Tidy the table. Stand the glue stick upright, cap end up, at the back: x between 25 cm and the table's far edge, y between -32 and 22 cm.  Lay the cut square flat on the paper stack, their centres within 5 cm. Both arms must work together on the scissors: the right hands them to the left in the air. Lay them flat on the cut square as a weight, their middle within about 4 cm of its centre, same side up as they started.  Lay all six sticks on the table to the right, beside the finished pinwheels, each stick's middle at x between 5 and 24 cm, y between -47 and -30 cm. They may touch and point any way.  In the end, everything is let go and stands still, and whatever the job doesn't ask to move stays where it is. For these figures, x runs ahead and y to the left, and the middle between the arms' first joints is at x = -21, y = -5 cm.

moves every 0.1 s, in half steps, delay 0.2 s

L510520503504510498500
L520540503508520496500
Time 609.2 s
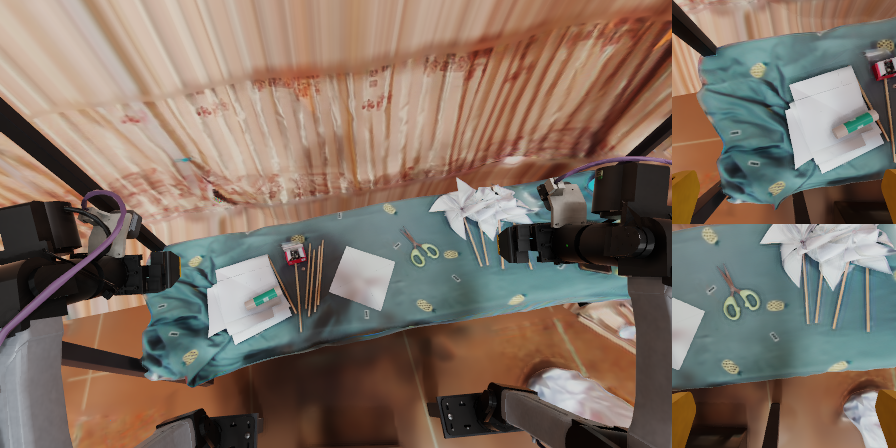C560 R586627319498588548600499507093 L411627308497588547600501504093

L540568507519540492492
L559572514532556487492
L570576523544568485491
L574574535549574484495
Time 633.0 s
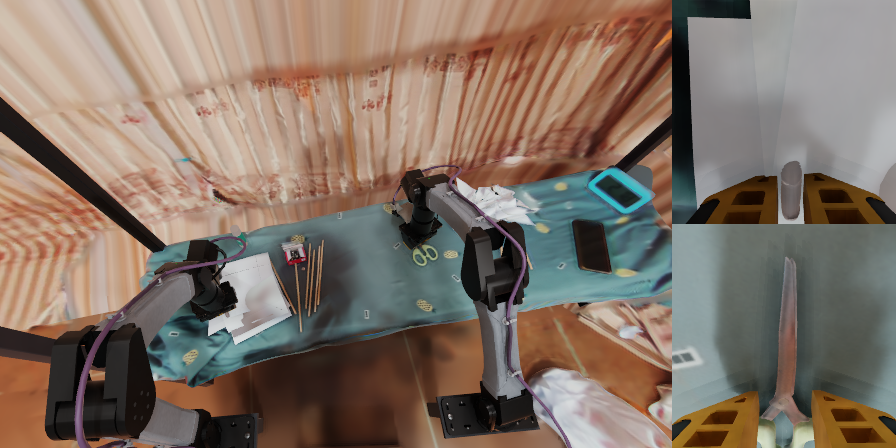C560 R556706355507599492585498552023 L424701308501600499590500543008

R498516493
R498516493
R498516493
R498516493 L500500497499500502525
R498516493 L500500497499500502525
R498516493 L500500497497500500518
R498516493
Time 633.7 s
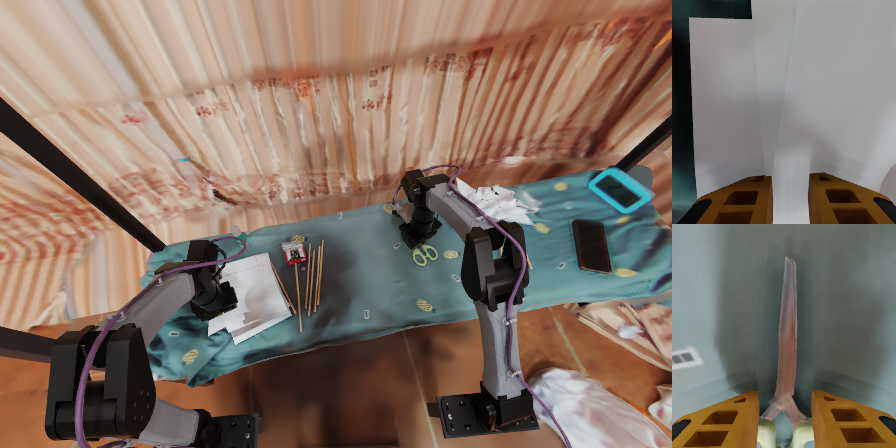C560 R556706355507599492586498552023 L423701308500600499590500543031

R498516493
R498516493
R491490488496506502490 L500472503501500498505
R485464484496514502490 L502442504503500500505
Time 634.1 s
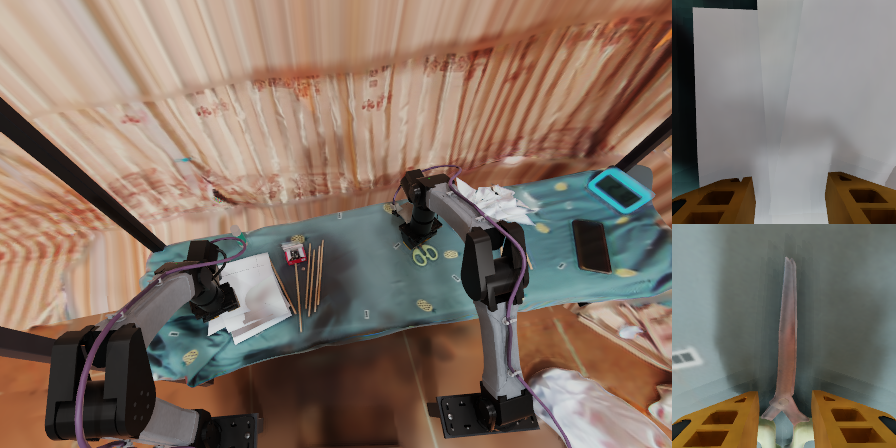C560 R556706355507599492586498552023 L423701307500600498590501543032

R463442470495532504490 L537416510517514498514
R444418458496546505490 L575404514531528496512
R425408446499564504490 L620418510542546494517
R415402444502578507490 L643438512546554492511
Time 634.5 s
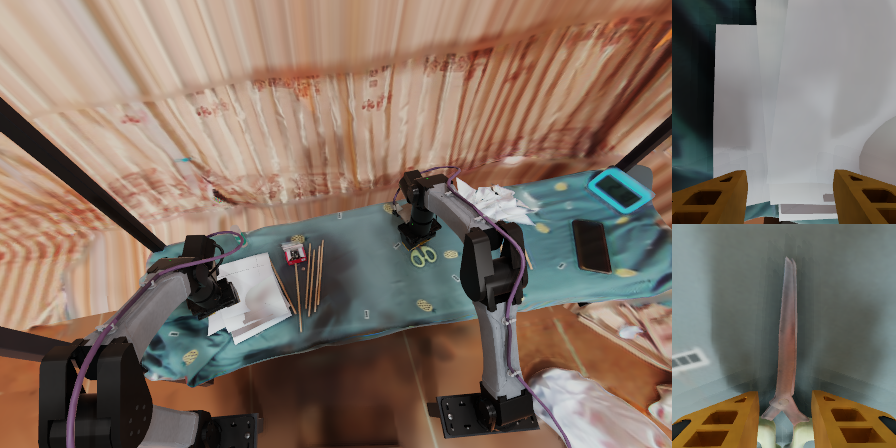C560 R553705352508599489591498542023 L427691309500600506592498538047

R411398446506588509490 L650460513550556490517
R414402441506592509490 L651470525556556489511
R417412438501596508490 L651470538562554487514
R418418436501596508490 L656466549568554486509
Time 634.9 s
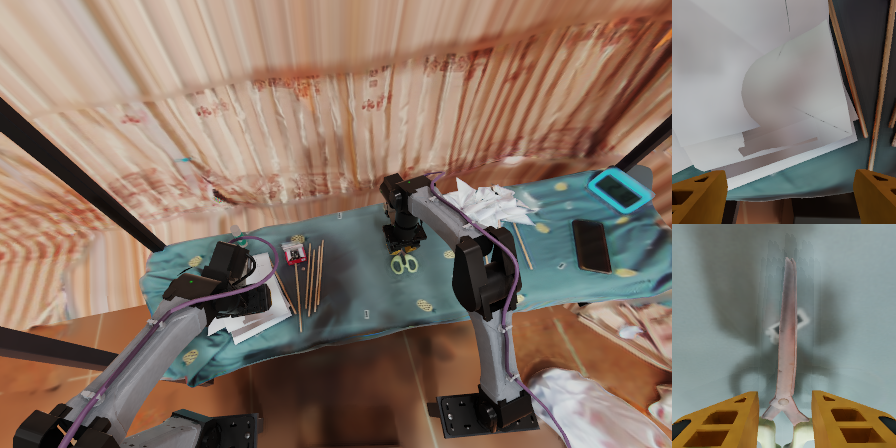C560 R539698345504599489600497508023 L451681306508596526599490505068

R420420440501594508490 L659468554574556485510
R423420442501592508490 L662468557575558484506
R432422454503582510490 L661470558576558482509
R442426461503574510490 L664472558577558480506
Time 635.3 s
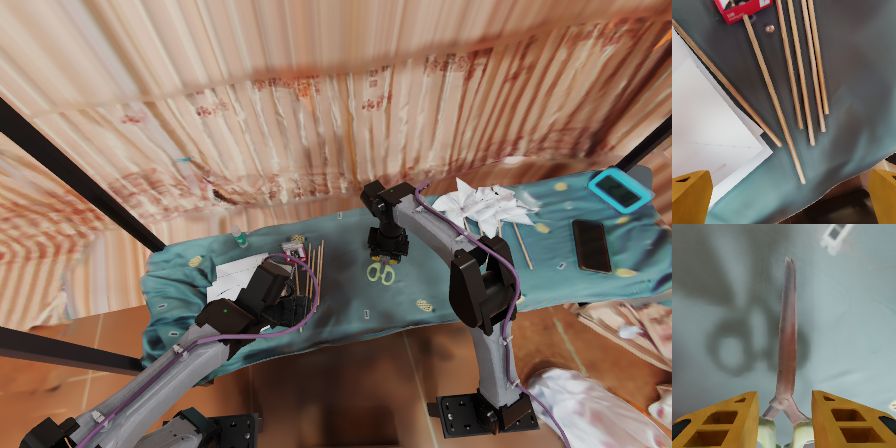C560 R525693337500599488594496467023 L474680307524586545595488472082

R459434472504558508490 L650478553570552483506
R470438480506544509490 L635476546565546484500
R482444487506528509490 L608466543556536482500
R489446494504518511490 L585466536548528483500
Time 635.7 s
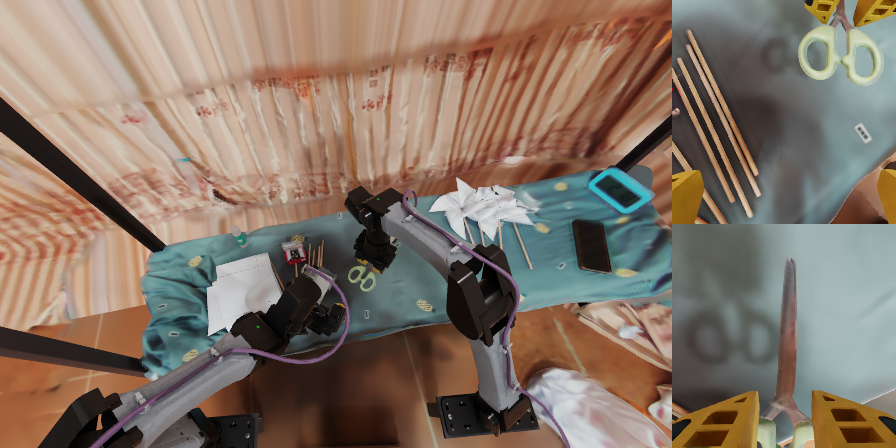C560 R518690332498599489581495441023 L494680311542571556583495444090

R491446498506510512490 L558470526535518486500
R493446500506506512490 L541478518526512489500
R493448500506504512490 L529484514518508489500
R493448500506502512490 L523490512514506491500
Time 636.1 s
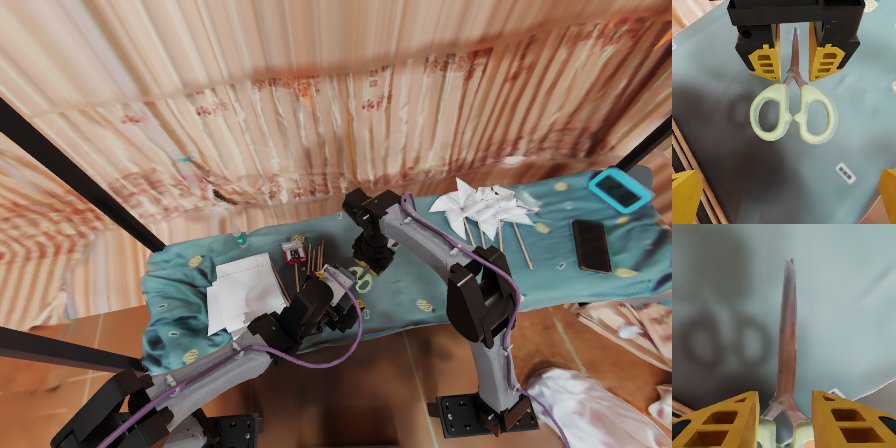C560 R518690331498599489576494436023 L502677314550562561577500436090

R494452501507502510490 L521494508513506492500
R496464499505500506490 L520496507512506494500
R498482499 L518494506510504493500
L517486508509502492500
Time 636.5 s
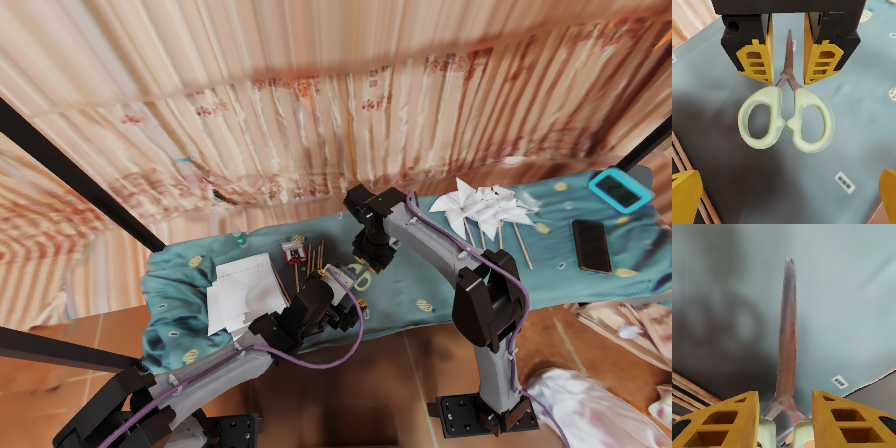C560 R516684332492599493576501435023 L503678314551560561576501435090

L513480510509502492500
L511482508508500493500
L506488505504500495500
L503494502
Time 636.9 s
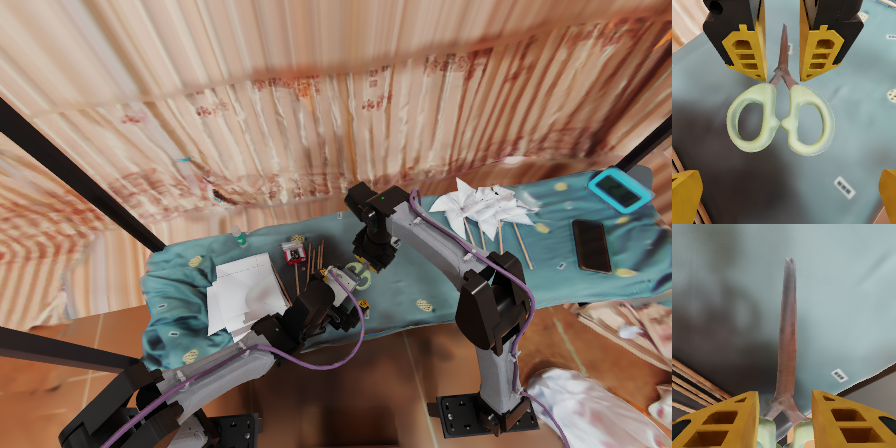C560 R516683331492599492576501435023 L505677315553557563575502434090

R500504503
R500506503
R500506500
R500506500
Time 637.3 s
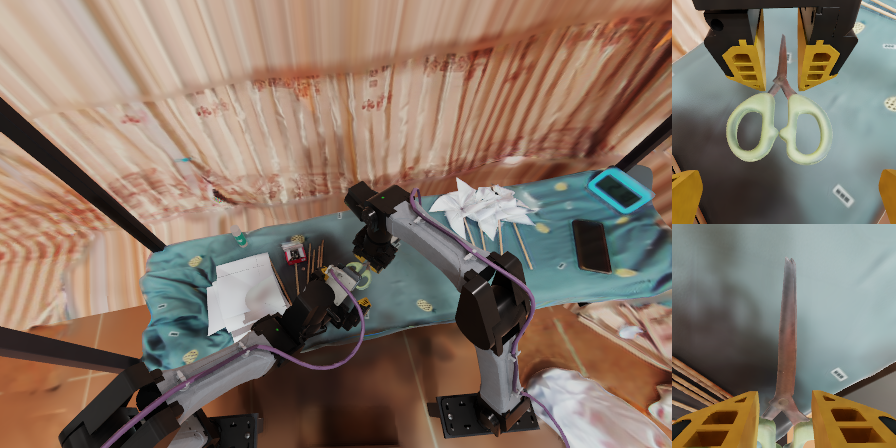C560 R516683331492599492576501435023 L505676315554556563575502434090

R500506500
R502506501 L509510514500502500500
R500506500 L520518530
R502506501 L528522546501504498500
R500504500 L538508559504506495500
R502504501 L537492558506506492500
R500504500 L533484550507506490500
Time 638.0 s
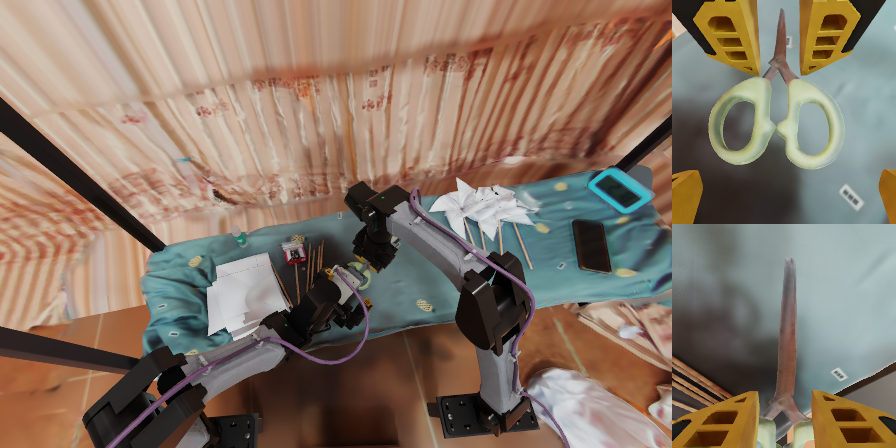C560 R516683331492599492576501435023 L508684319552560561575503434090

R500504500 L523482530506506492500
R500504500 L516482519505506494500
R500504500 L510480513505506494500
L509480514505504494500
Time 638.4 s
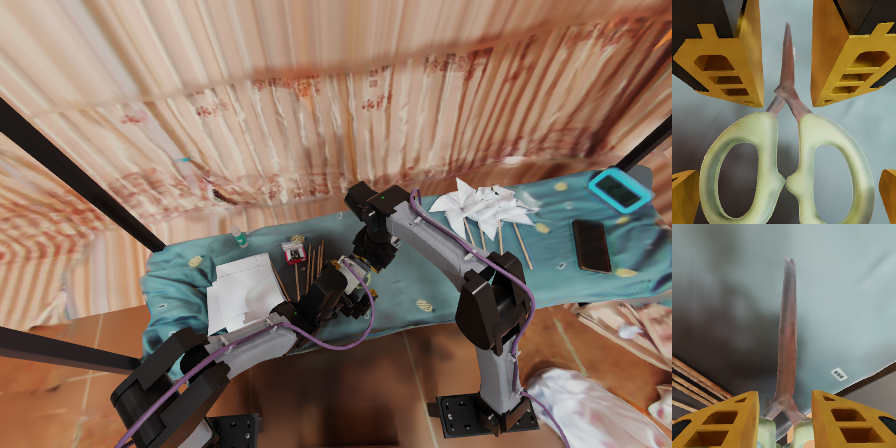C560 R516683331492599492576501435023 L511685323553558561574502433090

L509480514504504495500
L508482513504504495500
L507486510504504495500
L504494505
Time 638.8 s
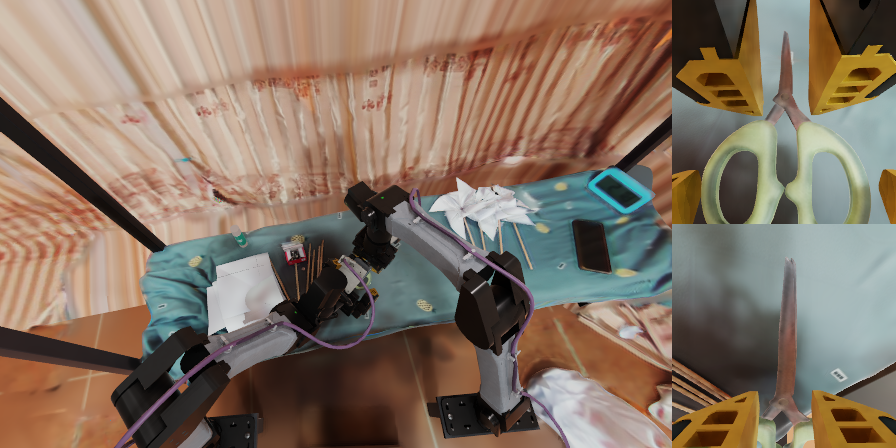C560 R516683331493599492576500435023 L512683324555556562574502432090

hold
hold
hold
hold
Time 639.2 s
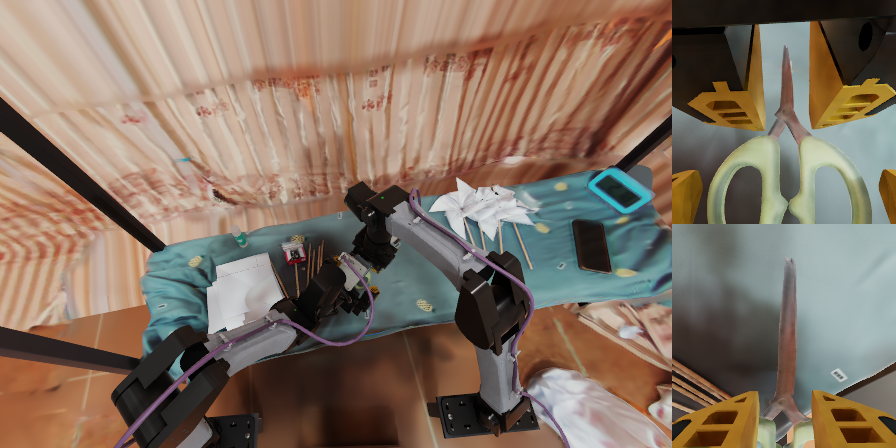C560 R516683331493599492576500435023 L512682325556555561573502431090

hold
L499498502500498500465
L500500500500498500465
L501498498500500500481
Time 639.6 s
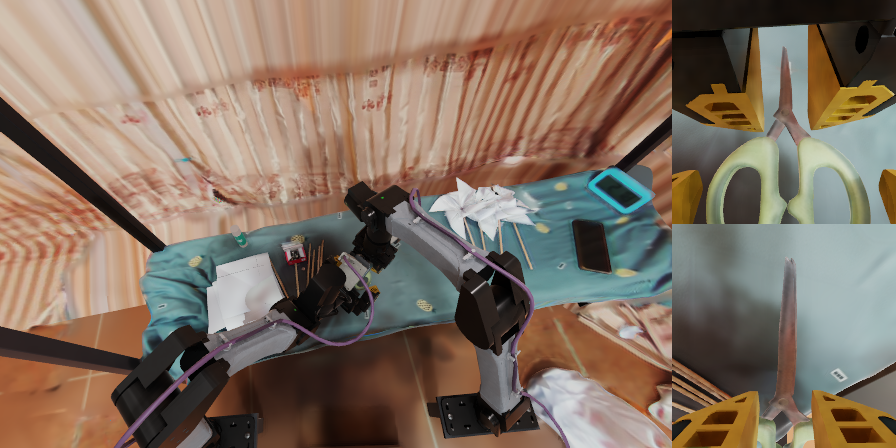C560 R516683331493599492576500435023 L512682325556555561573502431076

L500498500500498500481
L500500500500498500481
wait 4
R499500502500500500525
R499500502500500500525
R499500502500502500521
hold
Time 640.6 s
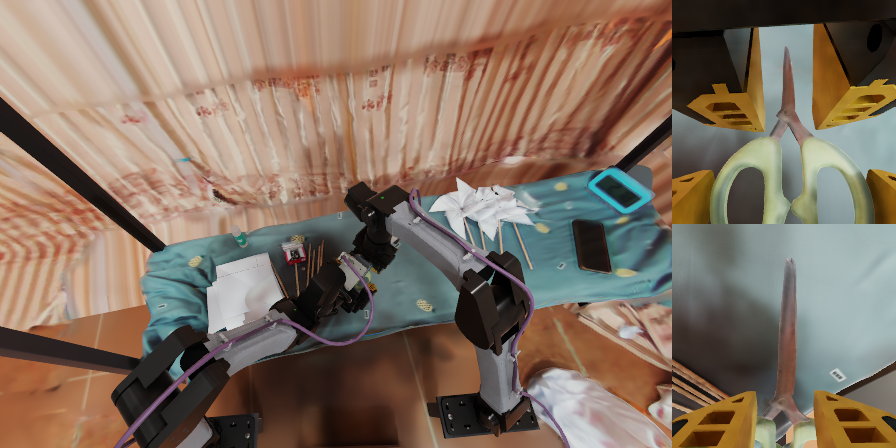C560 R516683331493599492576500435047 L512682325556555561573502431076

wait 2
R506474509
R512448514
R506432512503496500500 L478498496
R506428502501490496500 L456496492
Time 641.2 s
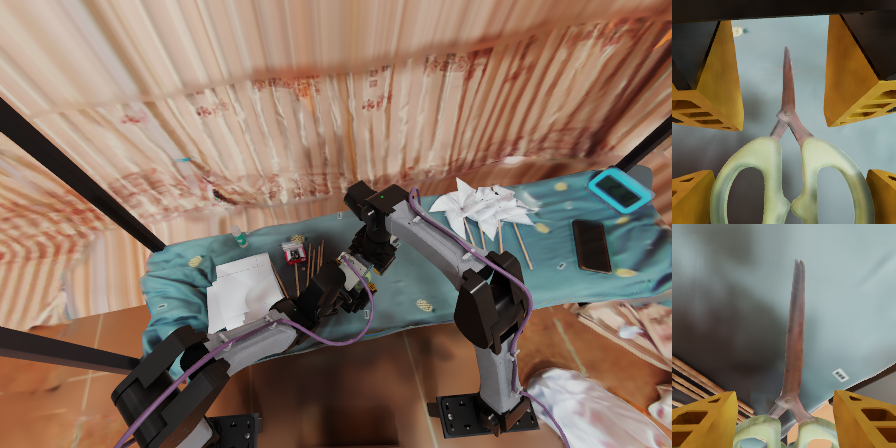C560 R515680333491599494576503435047 L512682325556555561573502431076

R486462485503482492509 L410500480500498500490
R463498472506474489509 L368496469500496500490
R449522464510468487510 L350484463
R434526468515464486506 L356476459508504496490
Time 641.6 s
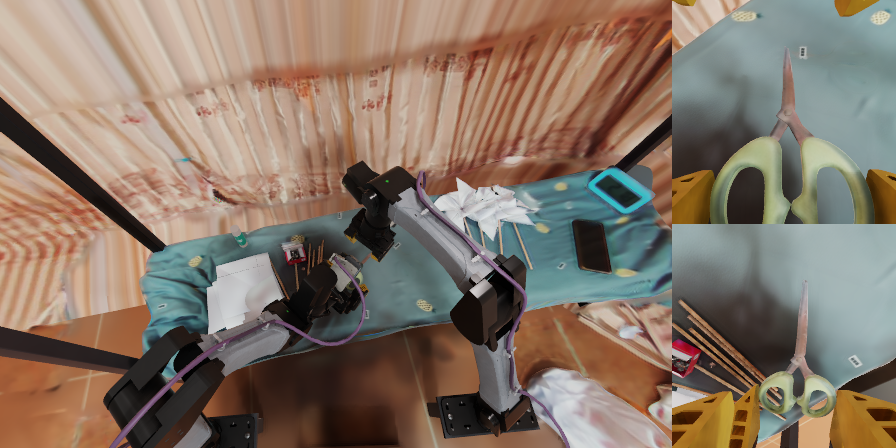C560 R512671336488599499578509438055 L499686324551559563577502436076

R430526483523466490509 L359482455508508496490
R432524497527468490506 L361492449507512498490
R432522504530470493509 L366498445504514498490
R428518506532468494507 L373506440503518500490
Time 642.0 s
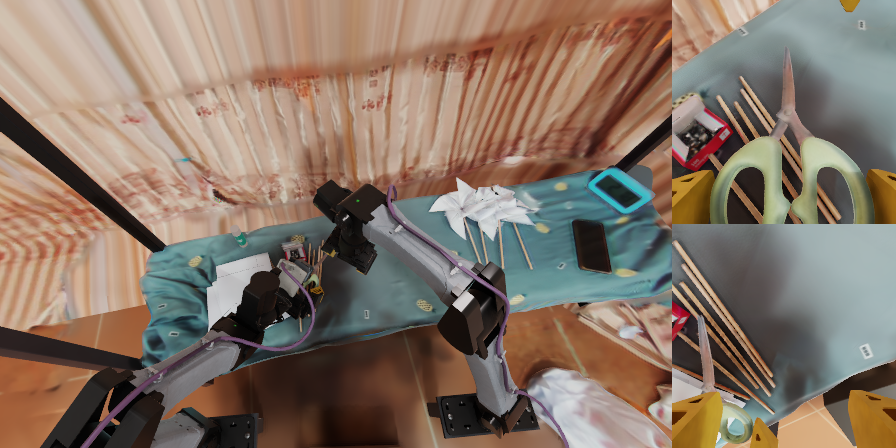C560 R499675328492600503588508454066 L471683322546556569582502443076

R424514508534468495509 L393524433497522500490
R421510508532468497506 L410540430494524501490
R421510508532468497509 L437558430491528498490
R421510508534468495506 L453566432492528497490
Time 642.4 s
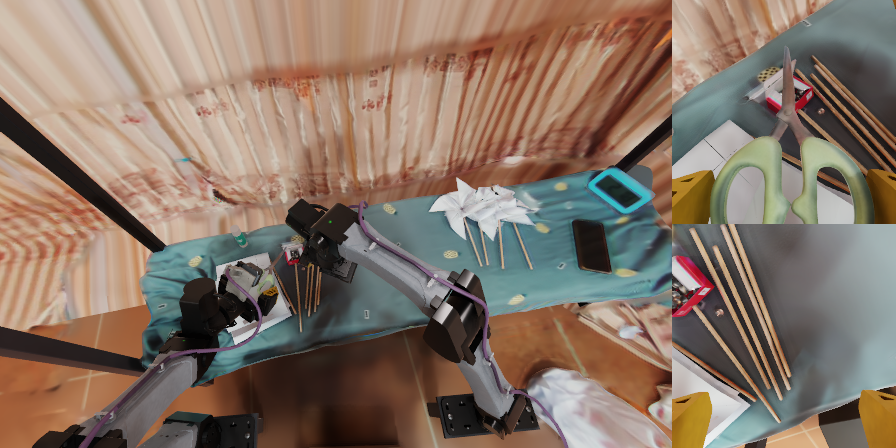C560 R487678325492599513595511470078 L446682320542553574585506448076

R422510507534468495509 L478564439494528495490
R422510507534468495506 L495558444492528494490
R436506509531474496506 L515532456498526493490
R450502513527478498500 L524516465500522493490
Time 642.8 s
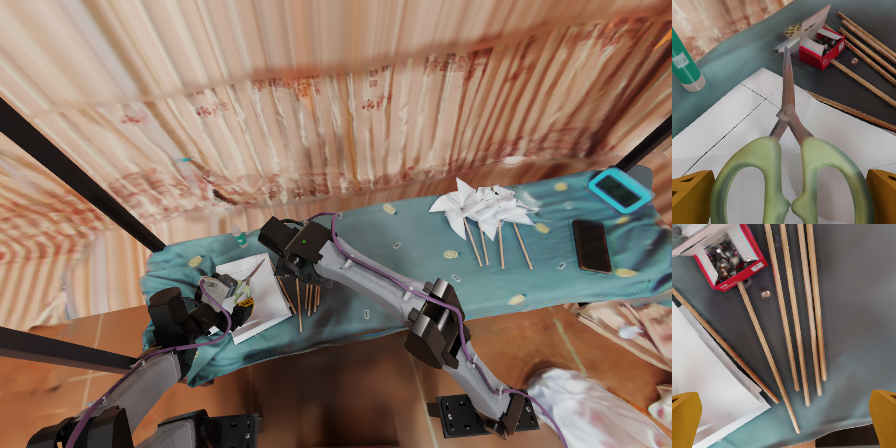C560 R476681323491597521598512485088 L435689316542556572584505446076

R472498517521486498500 L528508469500518493490
R487494520517492498500 L527508470499516492490
R494492521514496498500 L524510471496514492490
R494494518513498500500 L524510471496514492490
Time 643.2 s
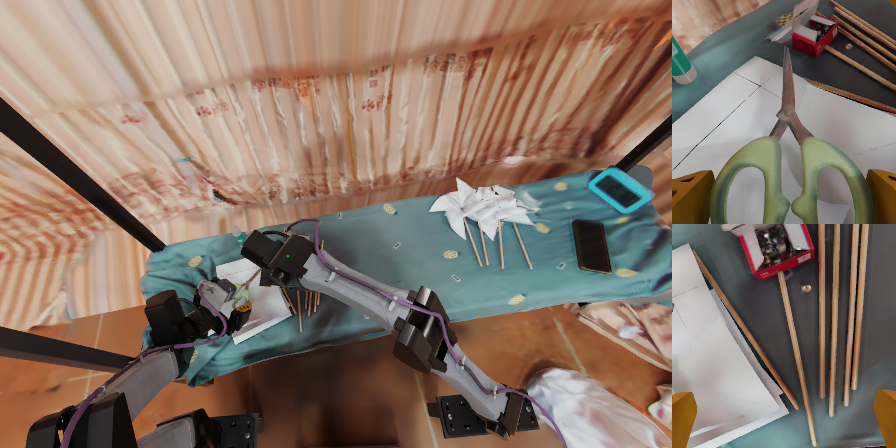C560 R469683322489596527599513495092 L434691315545555570582506443076

R498496516511498498500 L522510474496510492490
R498496513511498498500 L517508478495508494490
R499498512510498497500 L511504486496504495490
R500500507506498499500 L505500494
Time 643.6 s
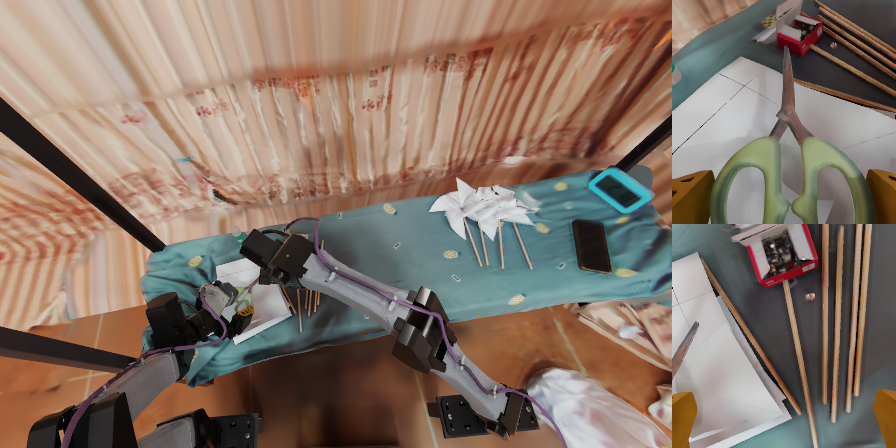C560 R468682324489595530599513497092 L437692312550554567579504439076

hold
hold
R502502497
R504502495
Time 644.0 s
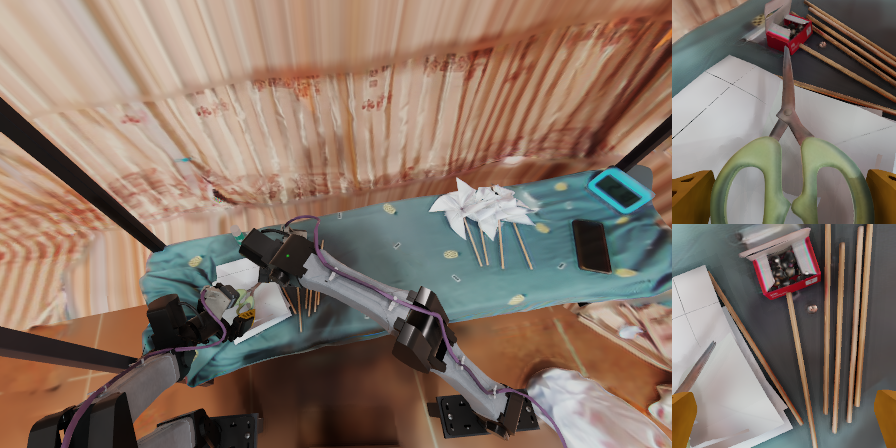C560 R468682325488594533599513498092 L437692311552554566578502437076

R504500495
R502498497
R500494497
R498490499
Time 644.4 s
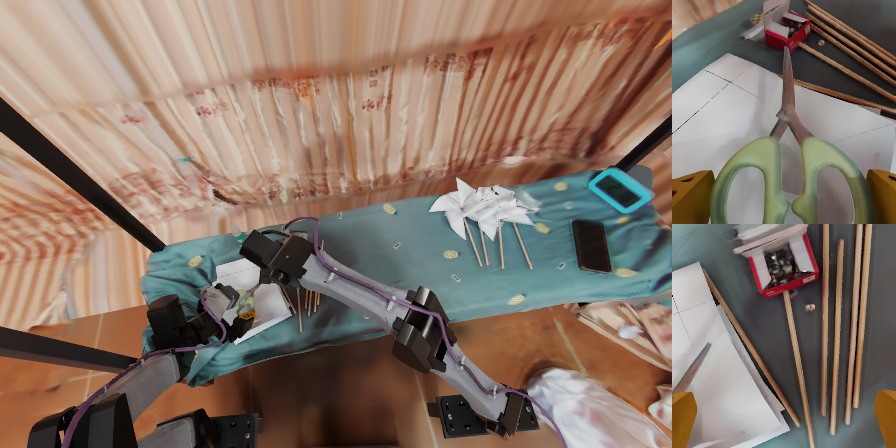C560 R468683325490594532599512498092 L437692311552554566578502437076

R498490499
R520510510491500496485 L499516502
R542530521483502490485 L499530502
R564558531472502484471 L498536503
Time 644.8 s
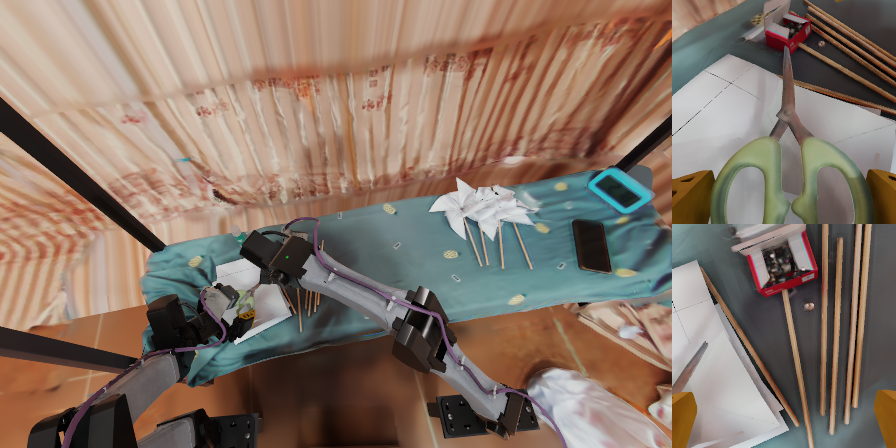C560 R468683324490594532599511498088 L437692311552554566578502437076

R581584538463502480479 L496532509
R570602527466502482489 L494518515508500503490
R545606506472500487500 L494514518510500503490
R518588486480496493500 L494508515509500504490
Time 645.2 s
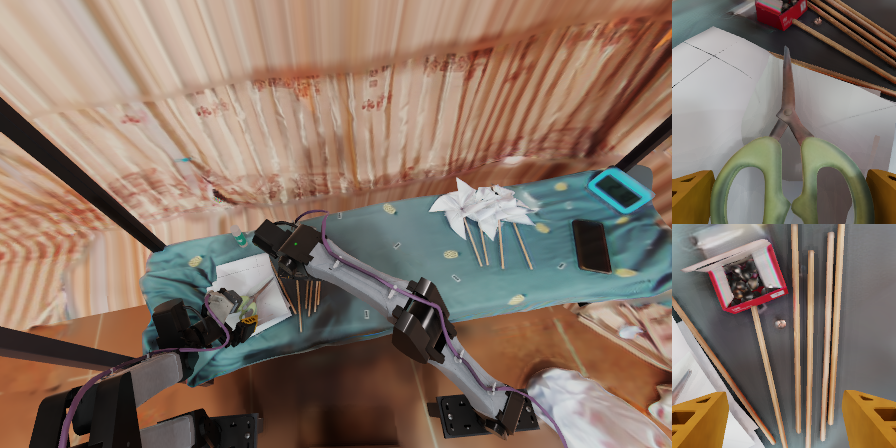C560 R478691332497597524600504495057 L438699309552556564578498438076

R497574480486496499500 L496504512508500503490
R490562487489496502500 L496498512508500503490
R491560488490498500500 L497500510506500502490
R496558489490498500500 L498502509
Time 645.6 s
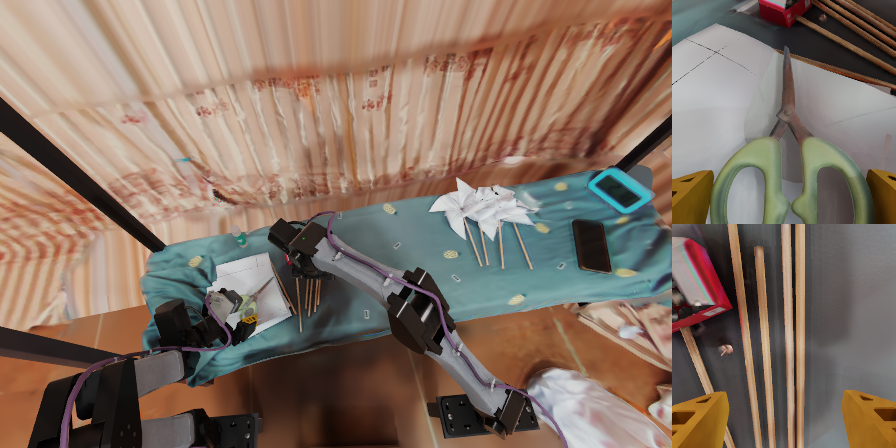C560 R481699332500598519600501495057 L438700310552556565578500438076

R498558486488498499500 L497502508
R501548486488498499500 L498502506
R500540487490500500500 L499500504
R501534486490500500500
